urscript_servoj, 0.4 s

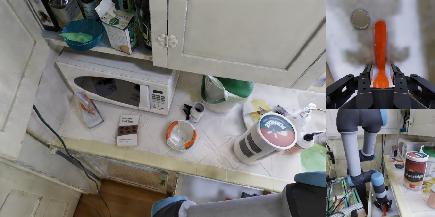R joints -280 -44 142 -190 -81 -152, 105 -385 -167, 14 -6 -99, 78 -61 15, 33. Camera 145 3 883, 46 -13 -88, -26 -97 0
servoj([-4.8929, -0.7762, 2.4797, -3.3098, -1.4189, -2.6548])
rq_move(157)

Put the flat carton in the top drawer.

servoj([-4.9098, -0.8892, 2.5115, -3.2271, -1.4183, -2.6719])
